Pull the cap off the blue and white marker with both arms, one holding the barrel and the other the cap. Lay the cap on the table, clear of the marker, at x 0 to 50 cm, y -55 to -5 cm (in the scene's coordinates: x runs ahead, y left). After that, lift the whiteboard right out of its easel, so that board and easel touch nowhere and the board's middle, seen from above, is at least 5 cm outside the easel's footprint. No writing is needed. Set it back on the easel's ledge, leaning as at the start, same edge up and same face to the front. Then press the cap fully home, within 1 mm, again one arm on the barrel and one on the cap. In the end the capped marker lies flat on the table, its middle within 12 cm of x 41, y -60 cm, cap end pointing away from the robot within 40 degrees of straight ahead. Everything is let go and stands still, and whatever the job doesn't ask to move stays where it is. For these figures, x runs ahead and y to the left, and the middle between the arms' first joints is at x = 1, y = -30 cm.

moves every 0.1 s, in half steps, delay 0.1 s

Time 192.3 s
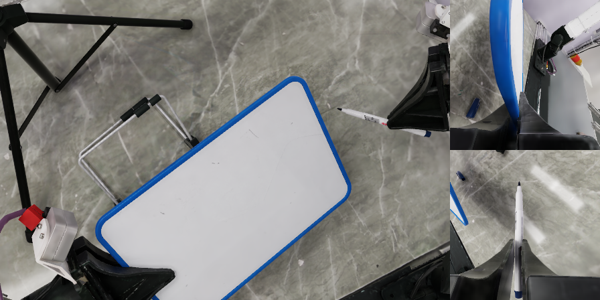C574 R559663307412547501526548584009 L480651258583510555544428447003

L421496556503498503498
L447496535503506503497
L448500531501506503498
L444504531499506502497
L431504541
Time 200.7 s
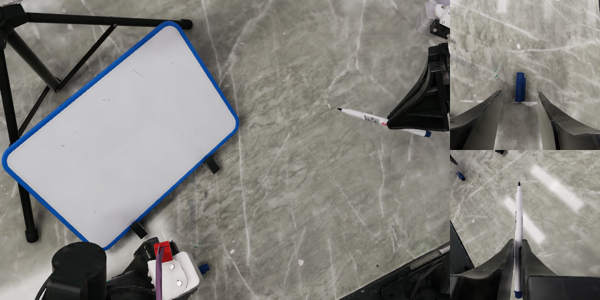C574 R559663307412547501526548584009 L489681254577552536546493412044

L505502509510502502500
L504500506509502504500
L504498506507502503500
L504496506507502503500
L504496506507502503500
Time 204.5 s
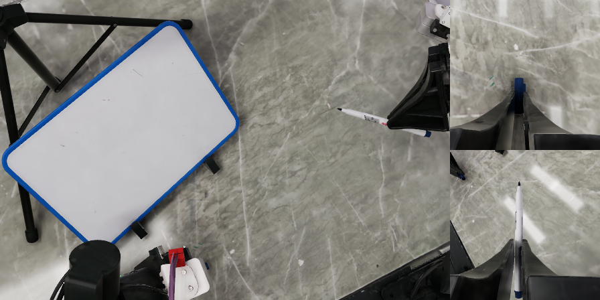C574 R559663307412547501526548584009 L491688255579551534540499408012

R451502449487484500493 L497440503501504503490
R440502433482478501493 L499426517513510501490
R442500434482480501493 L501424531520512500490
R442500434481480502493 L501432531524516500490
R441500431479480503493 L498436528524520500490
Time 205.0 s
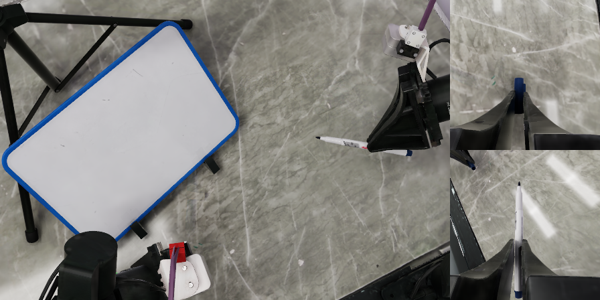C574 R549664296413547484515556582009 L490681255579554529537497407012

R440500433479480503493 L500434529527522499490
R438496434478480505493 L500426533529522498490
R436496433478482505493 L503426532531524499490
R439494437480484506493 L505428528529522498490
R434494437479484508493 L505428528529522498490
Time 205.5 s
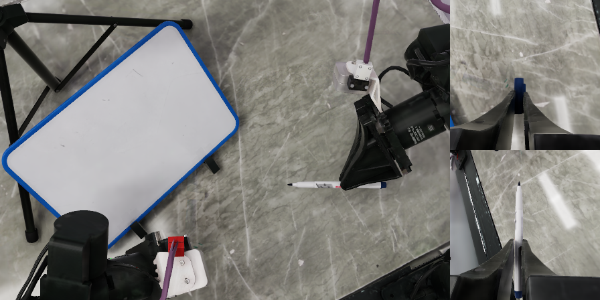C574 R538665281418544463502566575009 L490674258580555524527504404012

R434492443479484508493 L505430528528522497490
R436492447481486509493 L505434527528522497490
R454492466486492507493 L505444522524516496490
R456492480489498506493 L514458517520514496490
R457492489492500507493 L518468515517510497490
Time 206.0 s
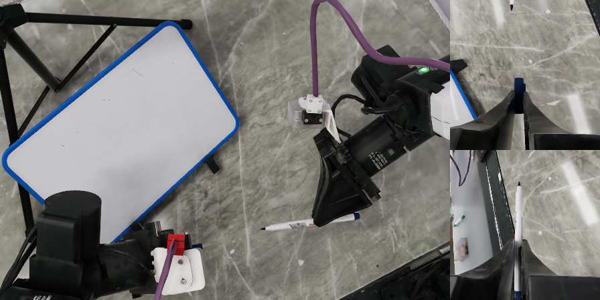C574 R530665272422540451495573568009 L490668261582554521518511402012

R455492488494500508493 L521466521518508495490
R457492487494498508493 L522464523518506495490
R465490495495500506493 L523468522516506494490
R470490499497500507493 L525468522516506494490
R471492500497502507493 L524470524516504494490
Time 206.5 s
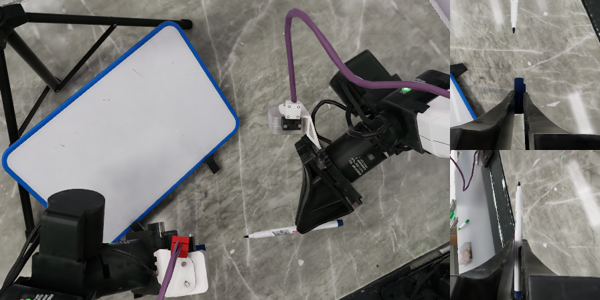C574 R524665269423539449494575566009 L491667261582554520516512402012

R472492498498500508493 L526470525516504494490
R471492496498500508493 L527470528516502494490
R470490497500500509493 L526468530518502495490
R477492498501500507493 L522468530518500495490
R484492501501500507493 L516468532518500495490
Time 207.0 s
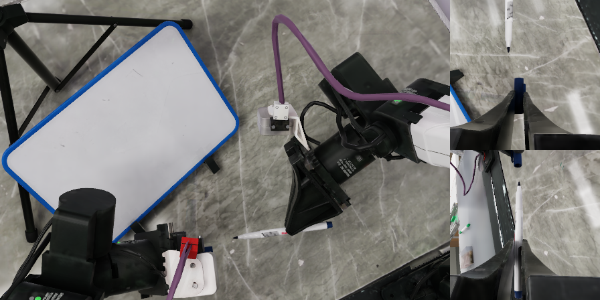C574 R520665269423538449495576565009 L494667260583553517513511402012

R488492501501498507493 L512468532518498495490
R491494500499498506493 L512468532517498497490
R491494500499498506493 L510468531517498497490
R491494500501498507493 L510468531517498497490
R494494499499498506493 L509472528515498496490
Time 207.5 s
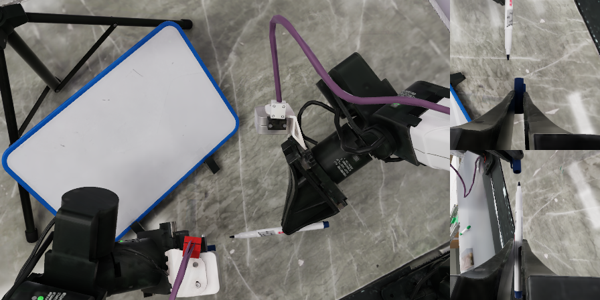C574 R519665269422538450495576565009 L495666261583553518513513402012

R496496498 L506480520512498497490
L503488512507500499490
L500494504
hold
hold
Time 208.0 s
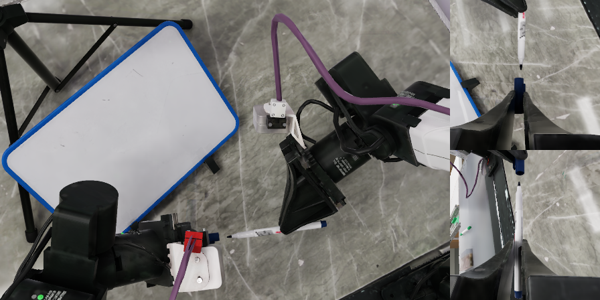C574 R518664269421535449492576565009 L496664264584550522514518403012

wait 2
L503502497
L508502497
L512500497
L513500500
L514500502
L514500504
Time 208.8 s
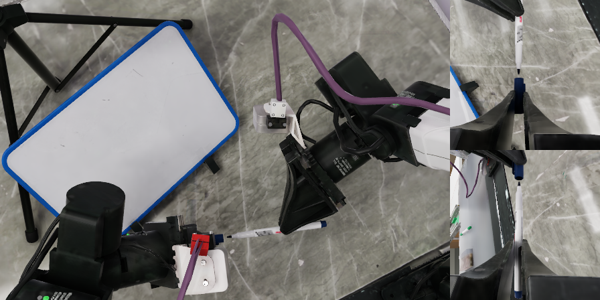C574 R518664269421535449492576565009 L497664264584551521513519403012

L514500504
L513502506
L508502506
L507502503
L507502503
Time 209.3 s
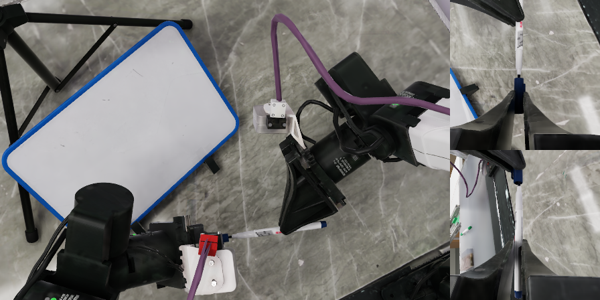C574 R518664269421535449492576565009 L499663264583551521514519403012

L505502504
L505502504
L505502504
L505500502
L504500502
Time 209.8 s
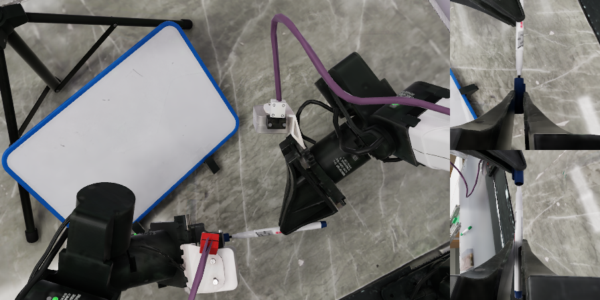C574 R518664269422535449492576565009 L499664264583551521514518403012

hold
hold
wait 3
R494500499 L507498503
R487500499 L518498504
R481500498 L526498505
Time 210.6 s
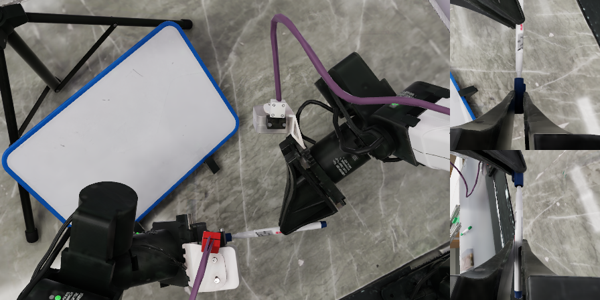C574 R518664269421535449492576565009 L500664264584551521514518403012

R475500497 L532498506
R477496503504500502493 L531492505505500498490
R477492507506500505493 L529484504509504495490
R478490510509498509493 L527478504510506493490
R477488512512498512493 L530472501513510491490
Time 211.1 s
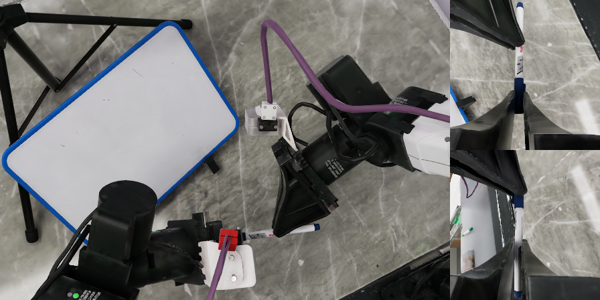C574 R516664268422535448492576564008 L505664264584550520513517402012

R477488512512498512493 L530472501513510491490
R474484514513498515493 L537468501515514487490
R472482513514496517493 L542462499516516485490
R471480515516496518493 L547458499516518483490
R471480515516496518493 L547458499516518483490
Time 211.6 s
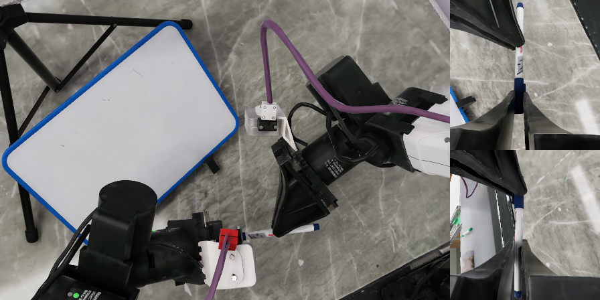C574 R516664268422535449492576564009 L505664264584550520513517402012

R468478516515496520493 L551454499519520482490
R467476515517494521493 L553450496520520481490
R466472517518494524493 L557446495521522479490
R463472518518494524493 L559444496521522479490
R466472517518494524493 L557444495521522479490
R466472517518494524493 L557444495521522479490
R466472517518494524493 L557444495521522479490
R466472517518494524493 L557444495521522479490
R466472517518494524493 L557444495521524479490
R466472517518494524493 L557444495521524479490
R465472519518494524493 L557444495521524479490
R464472516518494524493 L557444495521524479490
R469476514515496520493 L546454497519518482490
R474482513512496517493 L534462498515514487490
R482488510508498510493 L518474499510508492490
R489494506505500504493 L504488502507502499490
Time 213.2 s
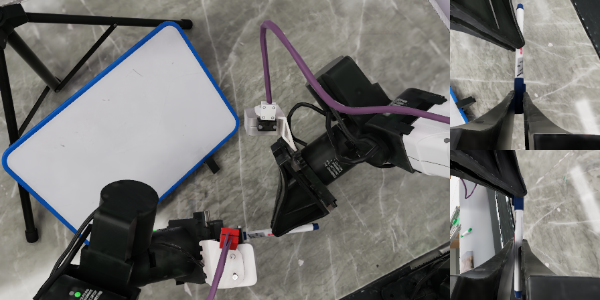C574 R516665268422535449492576564008 L505664265584550520513517402012

R494496504504500502493 L495494502504500500490
R497498503503500499493 L488498503503496503490
R497498503 L490498502503498503523
R497498503 L493498501503498503523
R497498503 L494498499504498502521
R497498503 L494498499
R497498503 L494498499
R496498505 L493500497
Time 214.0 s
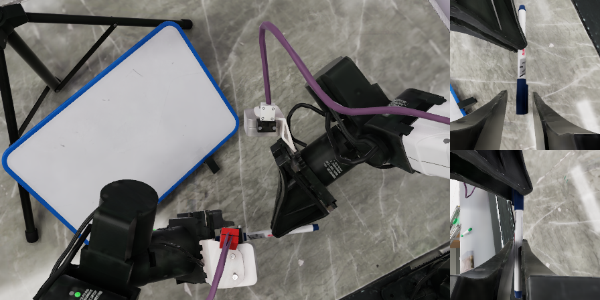C574 R516665268422535448492576564009 L505664265584549521513518403033

R496498505 L493502497
R517498510 L476486491
R537498515 L458472485
R543502531508510497493 L437458480
R541502545515518496493 L426452475
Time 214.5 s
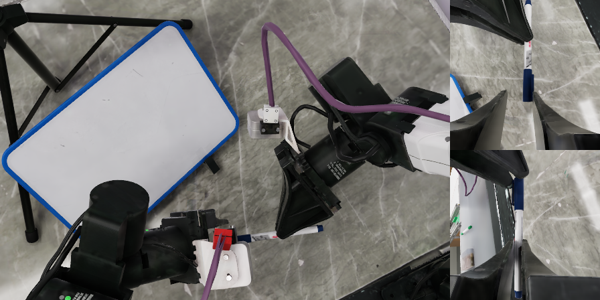C574 R519665269422537450494576565009 L500660266583550525517521404033

R530502545518518495493 L435458470493506501500
R524504553525522494493 L436458471492510498500
R524508559527526493493 L435458468492512498500
R519510555525526494493 L447468467491512496500
R522516563527530490493 L457470465491512496500
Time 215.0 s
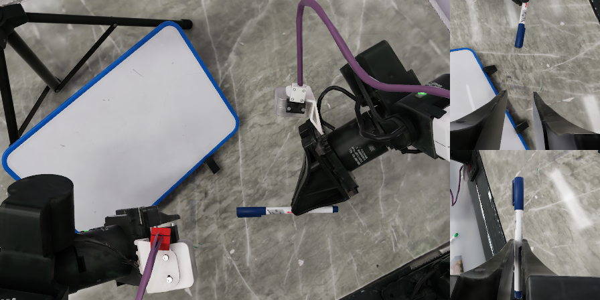C574 R523666277418544463505569572009 L486652266581551528519522404033

R523520570527536488493 L467474463492512494500
R525522584533542486493 L483480466492512494500
R526522591535544485493 L493486473493510492500
R525520595537544486493 L507490475493510492500
R525520599537546486493 L510490478493508490500
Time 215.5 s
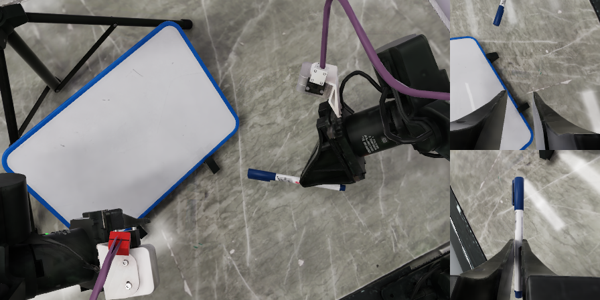C574 R528669290417556491528554579009 L479650263581553525516521404033

R527520600537548486493 L512490483495506491500
R528516603539548487493 L511488485495506491500
R529512606542548486493 L509490489496506494500
R529510610543548487493 L506492492498504495500
R531508611543550487493 L504496495
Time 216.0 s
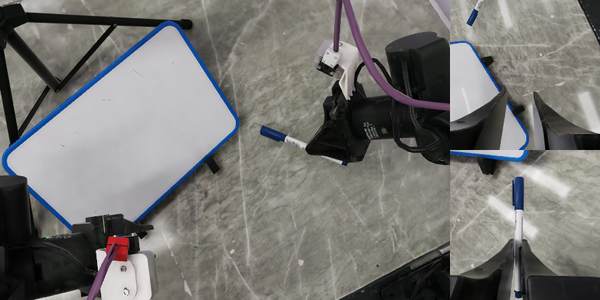C574 R532674304425563520551536578009 L480648262583551522514519403033

R532506612545550488493 L502502496
R534506612545552488493 L499504497
R533506614545552488493 L498504499
R534508612543552489493 L498504499
R533506610543550489493 L498504499
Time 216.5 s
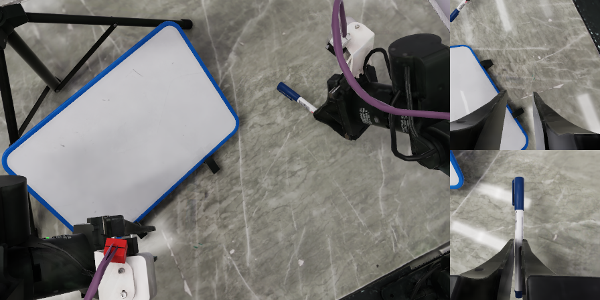C574 R538678319441563550573514567009 L480648261584550521513519403033

R525518589538540493493 L498504499
R517532569532530497493 L498504499
R511538547524520500493 L498504499
R506534536521514503493 L498504499
R504516530520510505493 L498504499
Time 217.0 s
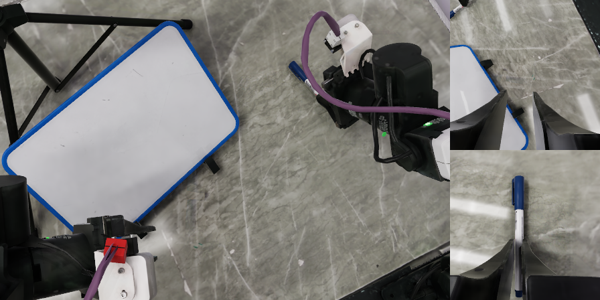C574 R540687328452560564582503557009 L480648261584550521513519403033

R507518519513510501493 L498504499
R508514510509508500493 L498504499
R512514503504508500493
R514514498501508498525
R515514496499508497525
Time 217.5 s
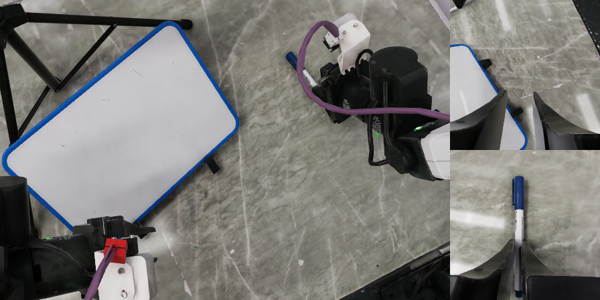C574 R539688331452555568582502557010 L480648261584550521514518403033

R514514498499508497522
R511510501501506498500
R511510501501506498500
R510508498
R508508497
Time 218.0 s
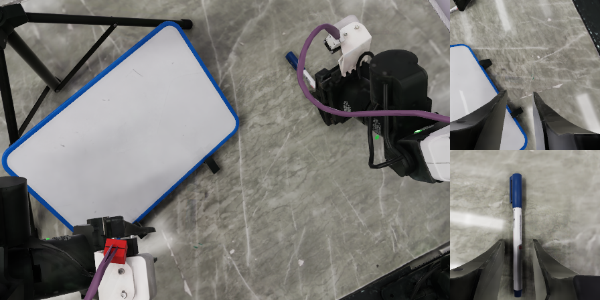C574 R540689331453554569583501556032 L480648261584550521514518403033

R509488495
R510468493
R513440486496502498505
R511418485498500499505
R506410492
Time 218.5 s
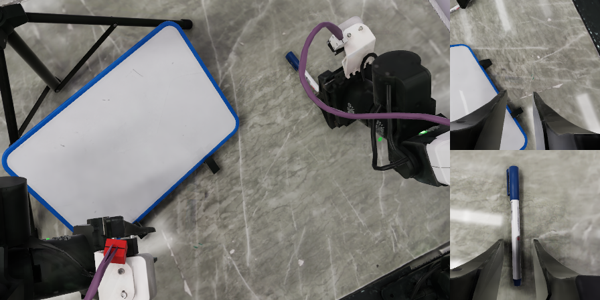C574 R542686329456557569584501554035 L480648261584550521514518403033

R504416495503498503510
R503428497503498503509
R502434496503498503507
R499432502505498504500
R497432507506498505500
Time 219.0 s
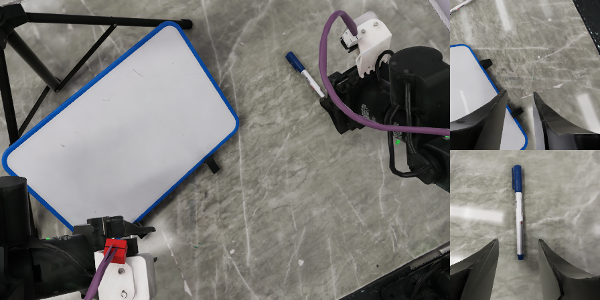C574 R544677324456559568584501554046 L480648261584550521514519403033

R494438513508498506500
R494442513508498506505
R496442514510498507505
R495436515512498508500
R495430515514498508500
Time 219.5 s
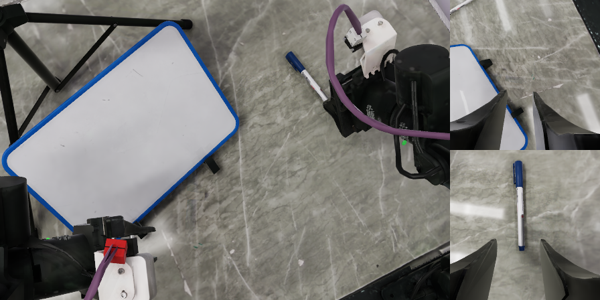C574 R546675322457561566584501554050 L480648261584550521514519403033

R493430516514498508500
R492436518512496508500
R491442520512496508500
R491448520512496508500
R489448519512496508500
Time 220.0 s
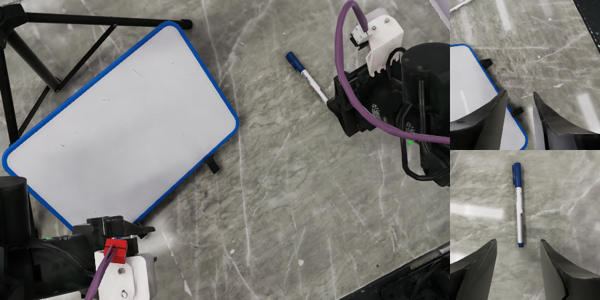C574 R546673322458561567585501553050 L480648261584550521514519403033

R488448521512496508500
R488448521512496508500
R487450518512496508500
R489468510508496506500
R493488501
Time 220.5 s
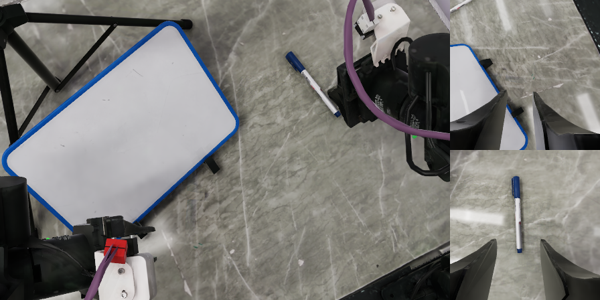C574 R545667325456557570585501553050 L480648261584550521514519403033

hold
R498504499
hold
R502504501
R502504501
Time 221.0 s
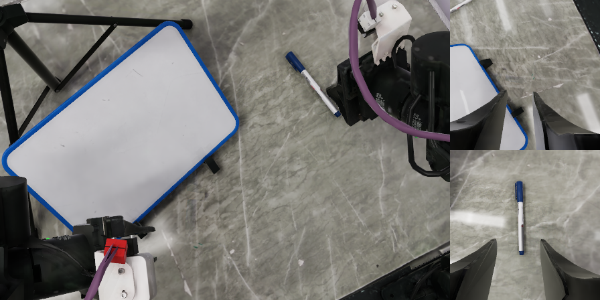C574 R545666325454556569584501554050 L480648261584550521514519403033

R502504501
hold
hold
hold
hold
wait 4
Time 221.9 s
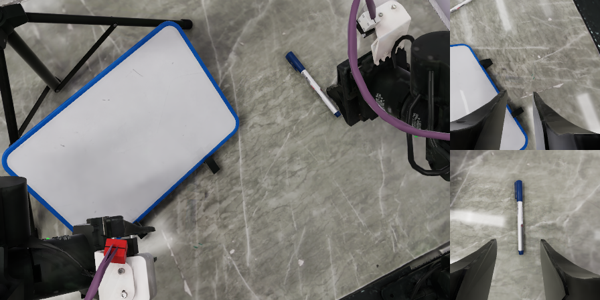C574 R545666325454556569584501554050 L480648261584550521514519403033

hold
hold
hold
hold
hold
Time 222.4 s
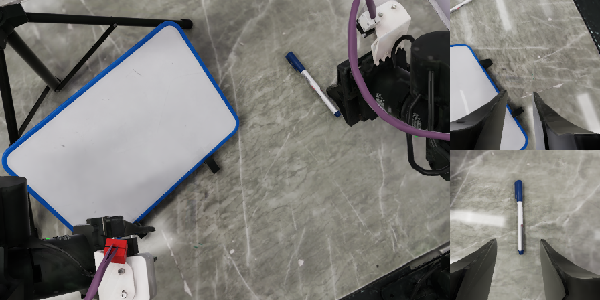C574 R545666325454556569584501554050 L480648261584550521514519403033

hold
hold
hold
hold
hold
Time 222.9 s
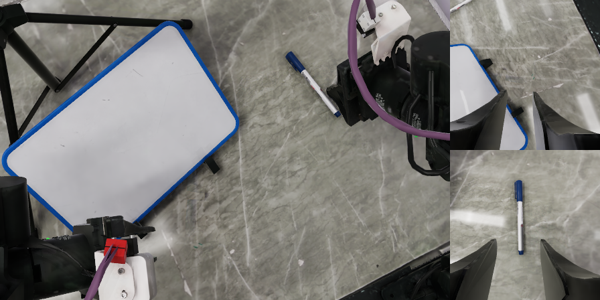C574 R545666325454556569584501554050 L480648261584550521514519403033

done
